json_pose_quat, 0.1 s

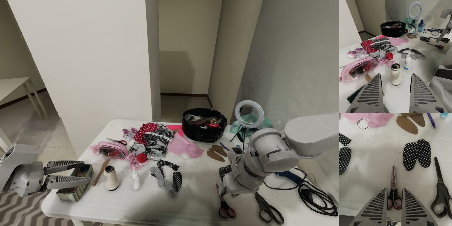R 201 -208 62, 24 1 -97, 4 -100 0, 37. L 209 349 171, 53 -63 -57, -76 -65 0, 79. Base. Camera -119 28 616, 87 0 -50, 1 -100 1
{"right": {"position": [0.201, -0.208, 0.062], "rotation": [0.002, -0.993, -0.019, -0.119], "gripper": 0.037}, "left": {"position": [0.209, 0.349, 0.171], "rotation": [0.194, 0.804, -0.373, 0.420], "gripper": 0.079}, "base": [0.000, 0.000, 0.000]}

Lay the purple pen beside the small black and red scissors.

{"right": {"position": [0.226, -0.218, 0.076], "rotation": [0.005, -0.991, -0.034, -0.128], "gripper": 0.038}, "left": {"rotation": [0.194, 0.805, -0.372, 0.419], "gripper": 0.080}}
